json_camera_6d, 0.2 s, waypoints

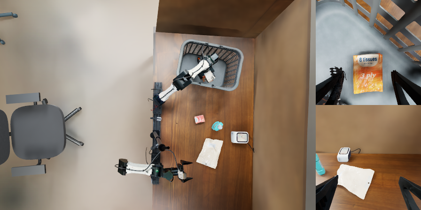R 235 472 1825, 100 -4 9, 4 100 1, 104. L 364 -227 1955, 17 38 91, -88 48 -4, 82. Camera 2009, 3 -2 -100
{"right": {"position": [0.235, 0.472, 1.825], "rotation": [0.092, 0.009, -0.996, 0.038, 0.999, 0.013], "gripper": 0.104}, "left": {"position": [0.364, -0.227, 1.955], "rotation": [0.450, 0.789, -0.418, -0.877, 0.479, -0.040], "gripper": 0.082}}

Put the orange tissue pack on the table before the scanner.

{"right": {"position": [0.235, 0.472, 1.825], "rotation": [0.091, 0.009, -0.996, 0.038, 0.999, 0.013], "gripper": 0.104}, "left": {"position": [0.364, -0.226, 1.966], "rotation": [0.466, 0.779, -0.420, -0.869, 0.492, -0.051], "gripper": 0.082}}
